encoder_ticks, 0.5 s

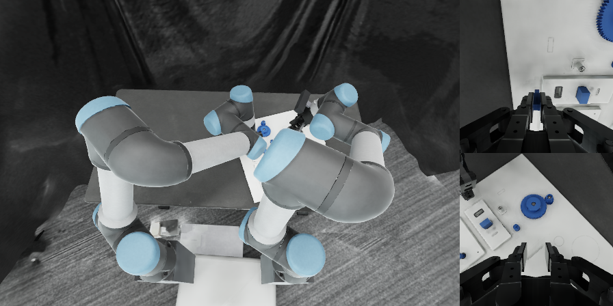R joints -211 -83 120 -124 -64 -98, 511 -277 121, 18 41 -90, 91 -41 0, 25. L joints -226 -67 106 -125 -105 -61, 431 -97 56, -25 -13 -96, 28 -96 5, 9. Camera -92 -42 1046, 46 2 -89, 1 -100 -2
-356,1102,3416,640,1321,932,25,-523,1290,3259,625,850,1349,9

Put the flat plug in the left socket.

-356,1102,3416,640,1321,932,25,-523,1297,3243,671,859,1348,0
